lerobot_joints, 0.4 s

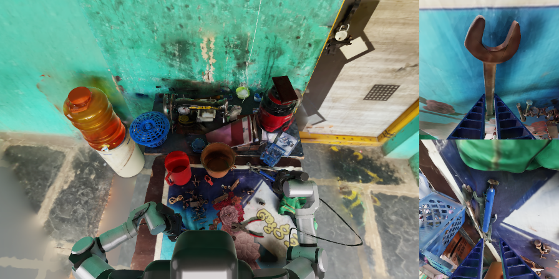R joints -27 -41 -5 -86 -48 76 23, 494 -362 80, 47 9 -88, -83 40 -40, 24. L joints -32 53 -47 -117 62 72 -55, 259 96 17, -2 -31 -95, 100 -6 -1, 15. Camera 33 -45 1310, 50 1 -87, -1 -100 -1
{"right_j1.pos": -27.0, "right_j2.pos": -41.0, "right_j3.pos": -5.3, "right_j4.pos": -86.0, "right_j5.pos": -47.7, "right_j6.pos": 75.6, "right_j7.pos": 23.1, "right_grip.pos": 24, "left_j1.pos": -32.1, "left_j2.pos": 52.6, "left_j3.pos": -47.3, "left_j4.pos": -117.4, "left_j5.pos": 62.3, "left_j6.pos": 71.7, "left_j7.pos": -55.2, "left_grip.pos": 14}

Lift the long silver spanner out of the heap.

{"right_j1.pos": -31.3, "right_j2.pos": -42.1, "right_j3.pos": -5.3, "right_j4.pos": -77.4, "right_j5.pos": -49.1, "right_j6.pos": 74.7, "right_j7.pos": 19.3, "right_grip.pos": 23, "left_j1.pos": -32.1, "left_j2.pos": 52.6, "left_j3.pos": -47.3, "left_j4.pos": -117.4, "left_j5.pos": 62.3, "left_j6.pos": 71.7, "left_j7.pos": -55.2, "left_grip.pos": 28}
